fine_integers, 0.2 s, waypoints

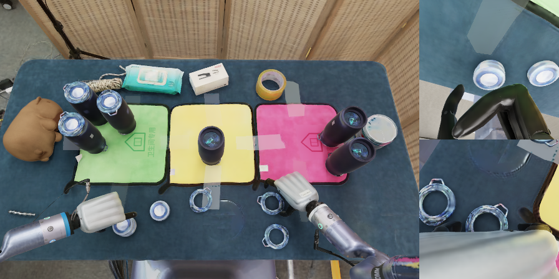R 351 -213 40, -22 40 -89, 88 48 -1, 79, tips -11 84 132, -20 148 143, -27 81 91, -40 84 74, -56 80 64. L 275 244 62, -33 -16 -93, 45 -89 0, 79, tips 21 79 134, 33 144 144, 34 79 85, 49 83 74, 61 81 59. Camera 229 -18 865, 35 1 -94, 3 -100 0
35083,-21317,3995,-13873,-23326,-3278,7863,-1054,8383,13155,-1958,14763,14273,-2655,8106,9064,-3991,8356,7438,-5593,7961,6446,27534,24441,6243,29253,6919,-5531,7857,2091,7945,13365,3340,14438,14396,3390,7884,8490,4889,8261,7444,6111,8134,5898

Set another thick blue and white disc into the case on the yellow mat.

34678,-21455,3446,-13910,-23179,-3325,8559,-1050,8416,13129,-1967,14692,14279,-2655,8106,9064,-3991,8356,7438,-5593,7961,6446,26985,24256,5806,29323,6740,-5668,7844,2087,7966,13350,3345,14419,14397,3390,7884,8489,4889,8261,7444,6111,8134,5898
